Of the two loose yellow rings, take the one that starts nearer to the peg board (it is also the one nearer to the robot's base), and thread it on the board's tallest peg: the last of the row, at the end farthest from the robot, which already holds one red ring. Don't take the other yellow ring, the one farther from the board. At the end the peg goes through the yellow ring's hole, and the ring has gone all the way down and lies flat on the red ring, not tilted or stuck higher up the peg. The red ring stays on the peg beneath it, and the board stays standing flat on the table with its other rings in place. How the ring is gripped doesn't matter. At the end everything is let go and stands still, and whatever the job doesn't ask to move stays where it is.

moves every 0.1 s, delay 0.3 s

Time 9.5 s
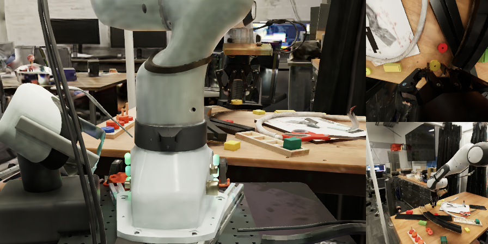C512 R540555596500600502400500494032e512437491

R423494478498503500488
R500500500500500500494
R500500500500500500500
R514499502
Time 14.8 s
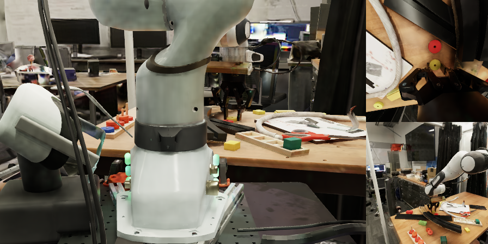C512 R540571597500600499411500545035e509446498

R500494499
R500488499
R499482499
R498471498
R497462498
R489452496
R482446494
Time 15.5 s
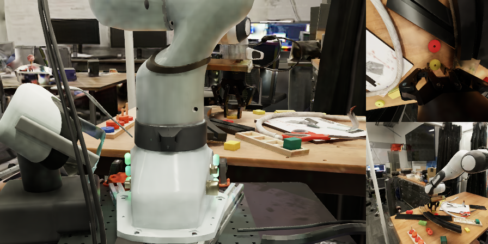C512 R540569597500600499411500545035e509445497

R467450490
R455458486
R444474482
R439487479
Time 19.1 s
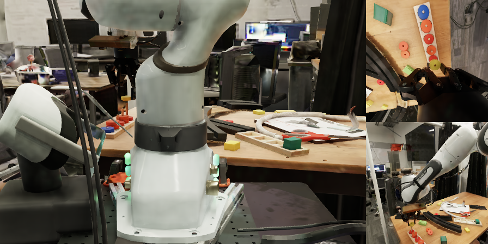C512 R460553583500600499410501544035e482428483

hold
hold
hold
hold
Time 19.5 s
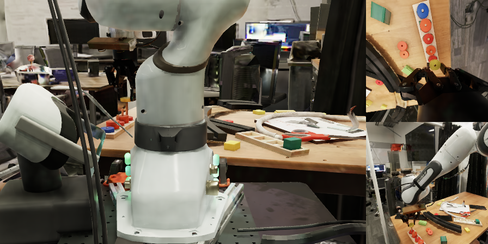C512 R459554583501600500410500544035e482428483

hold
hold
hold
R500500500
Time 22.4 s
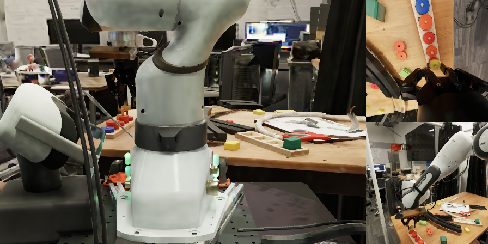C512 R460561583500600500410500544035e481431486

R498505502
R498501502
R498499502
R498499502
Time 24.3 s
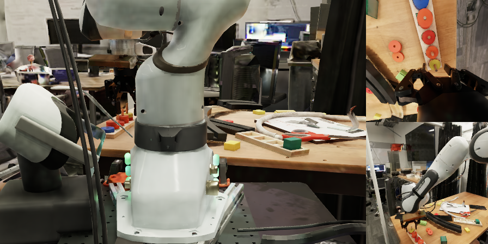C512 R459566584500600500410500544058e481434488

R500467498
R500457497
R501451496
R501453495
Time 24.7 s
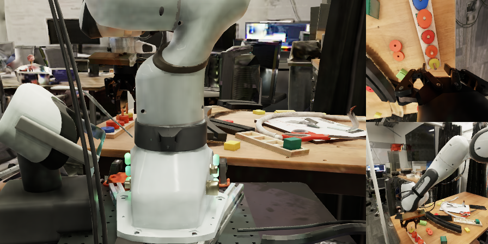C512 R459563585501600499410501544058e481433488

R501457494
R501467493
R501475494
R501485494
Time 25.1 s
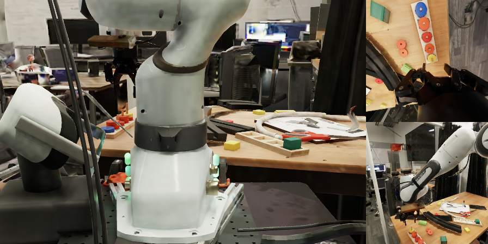C512 R459549585500600500410501544058e482428483

R501492495
R501495495
R501497495
R501496496
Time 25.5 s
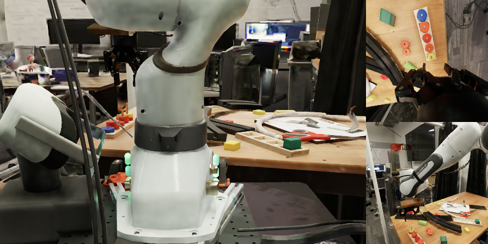C512 R459544585500600500410501544058e483426480

R501496496
R501496496
R501497496
R501498496
R501500496
R500501497
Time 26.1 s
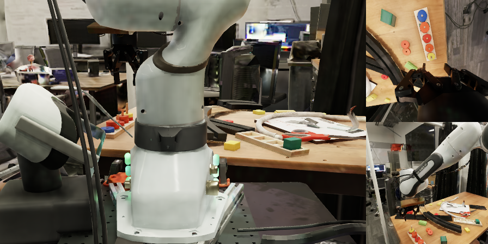C512 R459543585500600500410501544058e483426480

R500501498
hold
hold
hold
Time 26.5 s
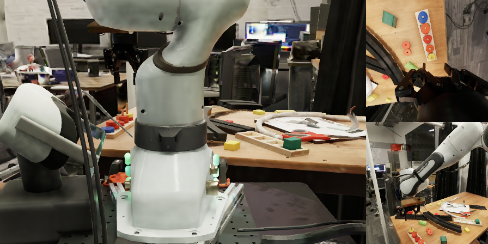C512 R459543584501600499410501544058e483425479

hold
hold
hold
hold
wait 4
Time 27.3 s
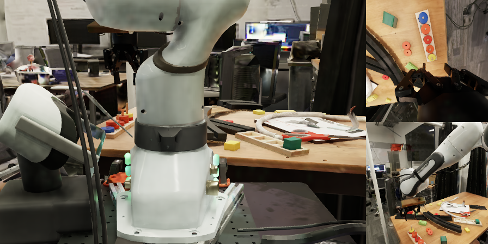C512 R459543583500600499410501544058e483425479

hold
hold
hold
hold
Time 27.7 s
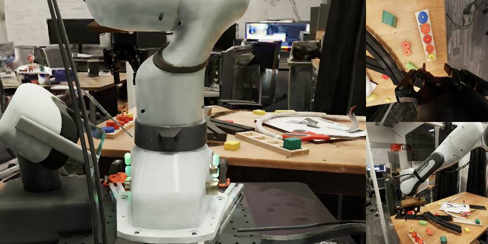C512 R459543584500600500410500544058e483425479

hold
hold
hold
hold
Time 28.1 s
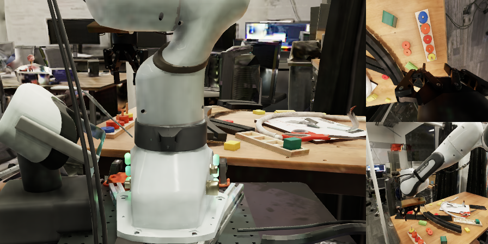C512 R459543584500600500410500544058e483425479

hold
hold
hold
hold
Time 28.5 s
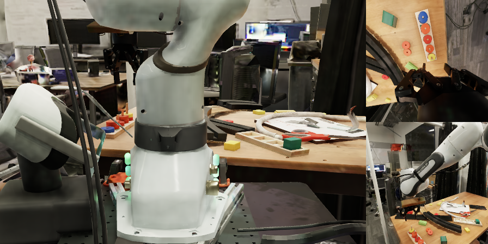C512 R459543584500600500410500544058e483425479

done
